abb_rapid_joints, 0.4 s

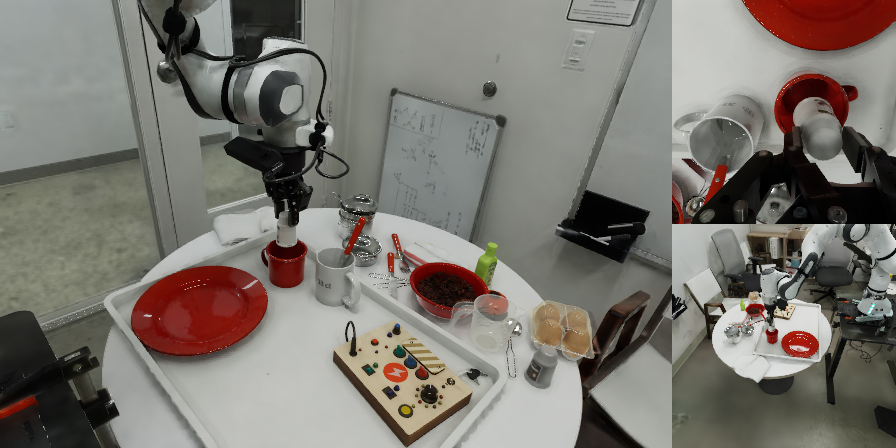R joints 16 47 4 -94 -5 141 22, 641 223 165, 0 0 -100, 0 100 0, 37. Camera 162 -377 590, 63 60 -50, 71 -70 5
MoveAbsJ [15.7,47.4,3.7,-94.3,-4.6,141.4,22.1], vmax, fine, tool0;
g_MoveTo 36.7;

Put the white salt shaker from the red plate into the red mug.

MoveAbsJ [16.0,51.4,3.4,-92.5,-4.9,143.6,22.4], vmax, fine, tool0;
g_MoveTo 0.2;
